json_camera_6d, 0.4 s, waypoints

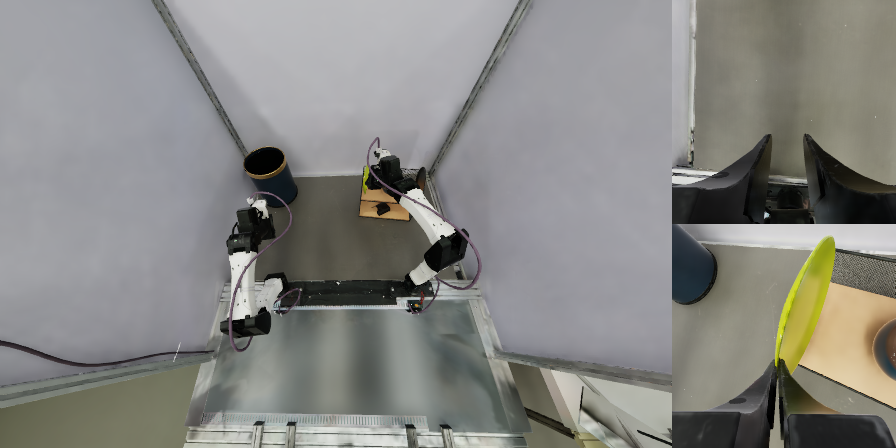R 143 -194 860, -35 -43 84, 94 -10 34, 3. L -291 28 821, -3 -26 97, 100 -9 1, 32. Camera 962, -4 -49 -87
{"right": {"position": [0.143, -0.194, 0.860], "rotation": [0.064, -0.899, -0.434, 0.936, -0.097, 0.337], "gripper": 0.003}, "left": {"position": [-0.291, 0.028, 0.821], "rotation": [-0.086, -0.962, -0.260, 0.996, -0.092, 0.011], "gripper": 0.032}}

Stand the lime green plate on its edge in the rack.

{"right": {"position": [0.141, -0.193, 0.866], "rotation": [0.071, -0.903, -0.425, 0.938, -0.084, 0.337], "gripper": 0.000}, "left": {"position": [-0.291, 0.028, 0.821], "rotation": [-0.086, -0.962, -0.259, 0.996, -0.092, 0.010], "gripper": 0.031}}
